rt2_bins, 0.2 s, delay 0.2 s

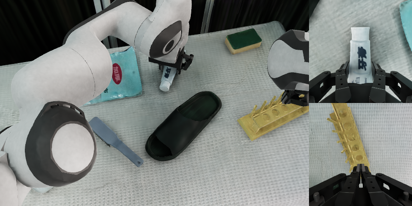R 432 -410 172, 0 0 -100, -100 4 0, 2. L 674 -165 24, 4 -2 -100, 45 90 0, 43. Camera 100 -11 849, 48 -9 -87, -18 -98 0

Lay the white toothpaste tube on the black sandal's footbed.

0 128 128 128 128 128 128 254 117 122 152 125 125 115 246
